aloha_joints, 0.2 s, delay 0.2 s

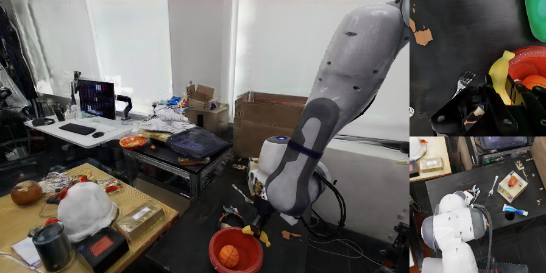R joints 14 46 -1 -126 14 176 -11, 506 105 100, 3 2 -100, -18 98 1, 25. Camera 249 563 653, 70 -60 -38, -65 -76 0
[0.253, 0.803, -0.021, -2.201, 0.237, 3.069, -0.196, 0.29]

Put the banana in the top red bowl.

[0.365, 0.923, -0.073, -1.983, 0.237, 2.937, -0.117, 0.00]
